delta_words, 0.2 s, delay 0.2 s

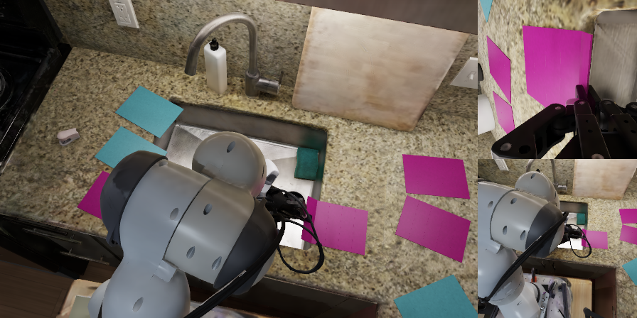R 182 1006 340, 80 57 -19, -55 82 13, 2. Camera 1023, 0 89 46, 100 0 0

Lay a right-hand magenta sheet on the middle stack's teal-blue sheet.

R left 27 up 23 away 4 tipaway 1 tipleft 5 close 2
